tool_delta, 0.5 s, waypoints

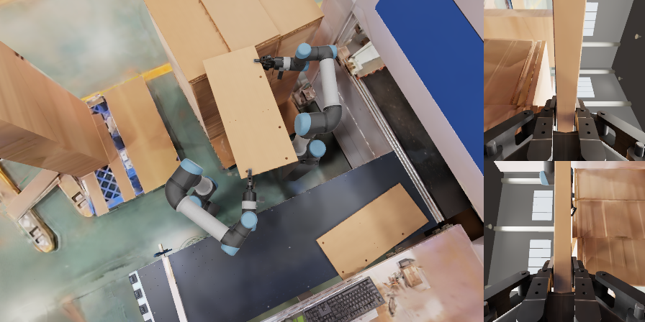R 44 1422 232, 3 0 100, 1 100 0, 18. L 86 1426 892, -100 0 6, 0 -100 1, 17. Camera 1941, 0 98 20, 100 0 0

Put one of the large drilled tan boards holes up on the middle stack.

R494502544500502501482 L452501495500498500483
